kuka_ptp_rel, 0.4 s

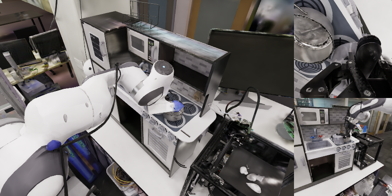R joints 16 2 -19 -111 22 126 -61, 633 26 615, 26 27 -93, -72 70 0, 31. Camera 109 -306 1237, 60 43 -68, 58 -81 0

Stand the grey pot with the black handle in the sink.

PTP_REL {A1 0.22, A2 2.28, A3 0.81, A4 2.45, A5 1.50, A6 -0.25, A7 -0.32}
GRIP(0.0)
